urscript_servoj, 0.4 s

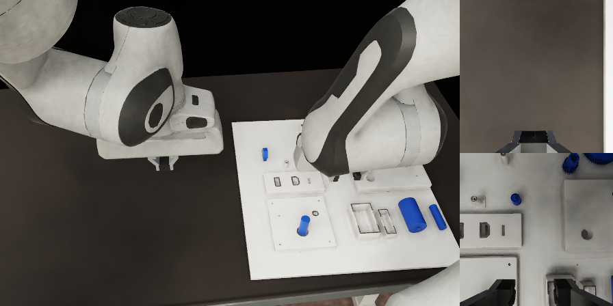R joints 0 4 -3 -161 -2 167 48, 376 -266 90, 3 -1 -100, -6 -100 1, 31. L joints -6 7 -18 -147 4 154 20, 409 56 129, 0 0 -100, -6 -100 0, 0. Camera -98 27 708, 66 -11 -74, -14 -99 2
servoj([0.0063, 0.0704, -0.0494, -2.8139, -0.0414, 2.9163, 0.8438]) # right
rq_move(152) # right
servoj([-0.1115, 0.1182, -0.3213, -2.5635, 0.0781, 2.6792, 0.3459]) # left
rq_move(255) # left

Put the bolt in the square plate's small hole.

servoj([-0.0919, 0.1615, -0.0574, -2.6739, 0.0373, 2.8449, 0.6573]) # right
